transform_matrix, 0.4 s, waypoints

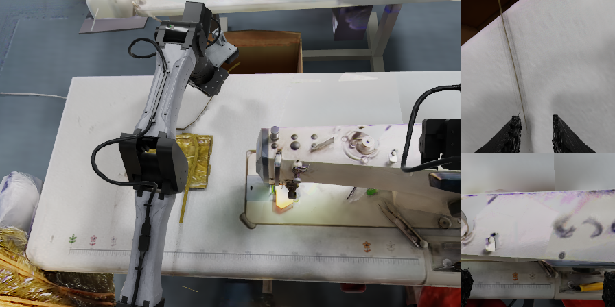R 272 -278 314, 45 -1 -89, -3 -100 -1, 94. L 550 137 67, 20 -13 -97, -58 -81 -1, 25. Camera 0 -6 864, 42 10 -90, 5 -99 -9
right matrix: 0.890 -0.028 0.455 0.272 -0.029 -1.000 -0.005 -0.278 0.455 -0.008 -0.891 0.314; gripper: 0.094
left matrix: 0.788 -0.583 0.198 0.550 -0.569 -0.812 -0.128 0.137 0.235 -0.012 -0.972 0.067; gripper: 0.025

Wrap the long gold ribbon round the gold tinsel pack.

right matrix: 0.890 -0.029 0.455 0.272 -0.030 -1.000 -0.005 -0.278 0.455 -0.009 -0.891 0.314
left matrix: 0.836 -0.451 0.313 0.502 -0.425 -0.892 -0.152 0.169 0.348 -0.006 -0.937 0.120; gripper: 0.026
